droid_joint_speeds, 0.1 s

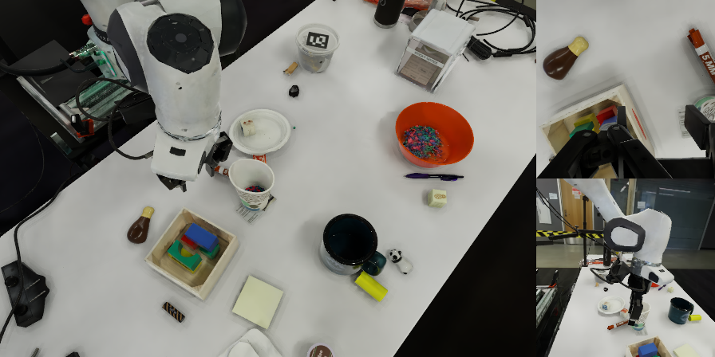R joints 3 6 -20 -134 -5 134 -1, 455 -161 148, -13 -7 -99, 20 98 -9, 56. Camera 783 -306 764, -32 34 -88, 73 68 -1

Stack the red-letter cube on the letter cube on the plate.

[-0.16, -0.70, 0.35, -0.76, -0.65, 0.50, 1.50, 0.32]
